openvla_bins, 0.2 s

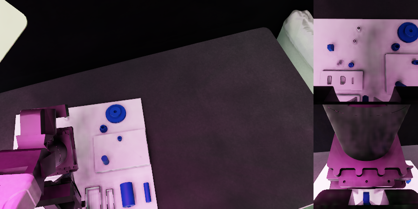R -219 179 685, -17 -73 66, 99 -14 9, 9. L -223 150 682, -8 3 100, 99 -15 8, 30. Camera 769, 1 -46 -89

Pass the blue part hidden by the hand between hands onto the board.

128 128 128 128 128 128 0 128 128 128 128 128 128 102
